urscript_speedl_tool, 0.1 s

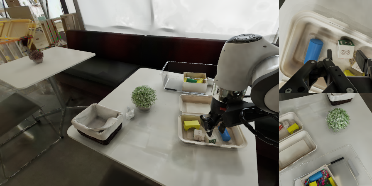R 249 457 386, 2 100 3, -98 2 -21, 47. Camera 523, -4 56 83, 100 8 0

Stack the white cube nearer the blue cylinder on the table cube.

speedl(in_tool([0.000, 0.001, 0.006, 0.00, 0.00, 0.00]), a=5)
rq_move(116)
